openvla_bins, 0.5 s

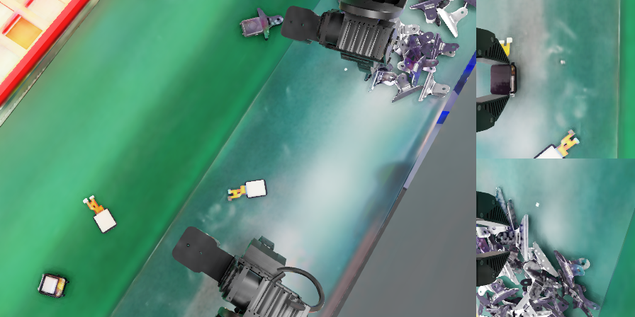R 272 -212 703, 46 -13 88, 28 -92 -28, 35. L 25 189 648, 1 19 98, 54 -83 15, 41. Camera 707, 0 -19 -98

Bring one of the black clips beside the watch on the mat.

133 127 137 128 128 128 80 129 130 134 128 128 128 89
